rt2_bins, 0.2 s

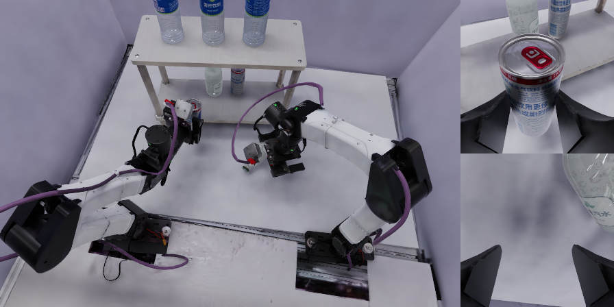R 241 -136 80, -2 8 -100, 94 34 1, 83. L 320 163 157, 94 -32 -11, -33 -94 -5, 49. Camera -138 25 828, 46 2 -89, 8 -100 2

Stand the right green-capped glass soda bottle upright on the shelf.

0 134 139 127 117 126 155 13 128 128 128 128 128 128 187
